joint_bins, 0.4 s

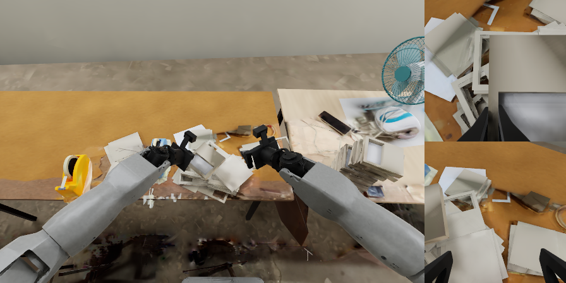R joints -15 -39 44 103 -46 -34 -14, 579 -86 217, 68 40 -61, 51 -86 1, 85. L joints 19 42 -46 -90 37 36 10, 592 151 139, 49 -44 -75, -66 -75 1, 9. Torso joints -37. Base. Head 0 56. Camera 159 61 887, 56 0 -83, 0 -100 0

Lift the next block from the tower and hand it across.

150 115 105 146 117 132 109 245 116 140 140 121 138 124 120 0 128 128 128 128 128 128
